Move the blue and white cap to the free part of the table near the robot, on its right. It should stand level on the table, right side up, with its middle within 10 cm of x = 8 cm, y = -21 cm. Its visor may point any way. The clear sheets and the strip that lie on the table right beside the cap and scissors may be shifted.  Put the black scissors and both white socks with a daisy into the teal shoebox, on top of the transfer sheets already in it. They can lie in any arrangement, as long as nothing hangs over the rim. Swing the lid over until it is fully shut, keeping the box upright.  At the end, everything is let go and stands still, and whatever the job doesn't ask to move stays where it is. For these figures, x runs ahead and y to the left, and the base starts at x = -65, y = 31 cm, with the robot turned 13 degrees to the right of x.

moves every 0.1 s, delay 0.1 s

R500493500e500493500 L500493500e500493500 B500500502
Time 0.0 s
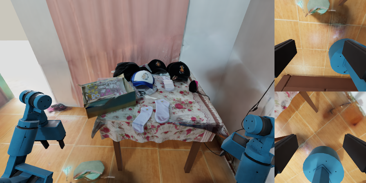C533 R606649333500597526573517434072e580639288 L395647352499600498600501500072e390627305 E500534

R499485500e499486500 L500486500e500486500
R499482501e499481496 L500483501e500481498
R498481500e499480495 L500482500e500479497
R498482499e499481497 L500482500e500481499
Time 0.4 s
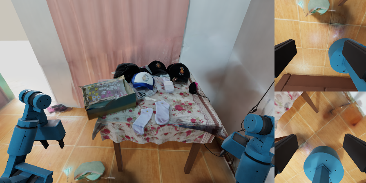C533 R608649332501597525572517433072e581640288 L397647352499600498600501499072e392628306 E500534

R499482500e498481495 L500483500e501481497
R499481499e499479495 L500482500e501479497
R498481500e499480497 L500482500e500481498
R499482501e499480494 L500483500e500480497
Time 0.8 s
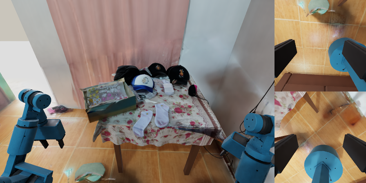C533 R606648332501597525572517433072e579639288 L394647352499600498600501499072e390628306 E500534

R499481500e499479494 L500482500e501479496
R498481499e499480496 L500482500e501480498
R498482501e498480493 L500483501e501479496
R499481500e498478492 L500482500e500478496
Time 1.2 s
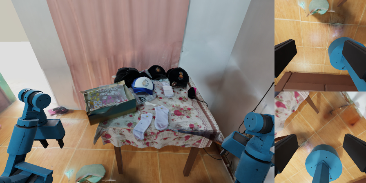C534 R606652337500597526574517435072e581643294 L395650353499600498600501502072e391632307 E500534

R499481499e499479495 L500482499e500479497
R498481499e499481498 L500482500e500481499
R498481500e499482500 L500482500e500482500
R499482501e499481496 L500482501e501481498
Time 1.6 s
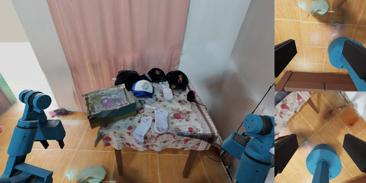C534 R602651334500597526573517434072e576642290 L390649352499600498600501500072e386630306 E500534

R499481500e499480496 L500482500e501479498
R499482501e499480493 L500483501e501479496
R498481499e498478492 L500482500e501478496
R498481499e498480494 L500482500e500479497
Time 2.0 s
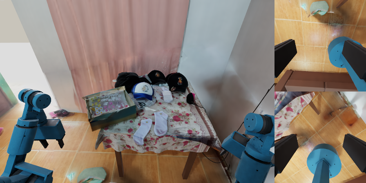C533 R606644334501597526571517432072e578635291 L394642358499600498600501498072e389623312 E500534

R499481500e499481497 L500482499e500480499
R499482501e499480494 L500483500e501480497
R498481500e499479494 L500481500e501478497
R498481499e499480496 L500482500e500480498
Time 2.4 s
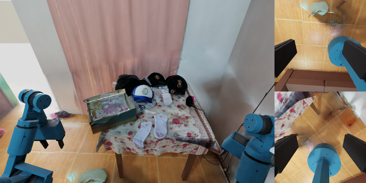C533 R605648335501597526573517434072e579640291 L393647352499600498600501501072e389628306 E500534

R499481499e499481499 L500482500e500481500
R499482501e499481496 L500483500e500481497
R499484500e499483495 L500485500e500482498
R499492499e499491498 L500492500e500491499
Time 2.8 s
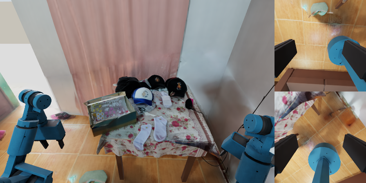C533 R602648332500597525573517434072e576640288 L390646350499600498600501501072e386628304 E500534

R498497500e498496496 Le501496498
R498499500e499497495 Le501497498
Re499497495 Le500497497
Re499497495 Le500497497
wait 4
B505499498
B510497496
B514496495
